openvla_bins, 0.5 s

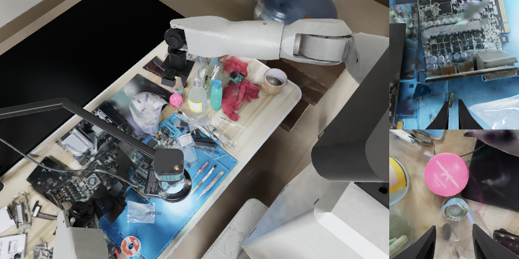R -59 -176 1068, -2 58 81, -94 -28 18, 39. L -228 211 915, 30 -5 95, 72 66 -20, 10. Camera 941, 0 -43 -90

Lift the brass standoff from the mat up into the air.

128 128 128 128 128 128 112 134 125 132 128 128 128 33
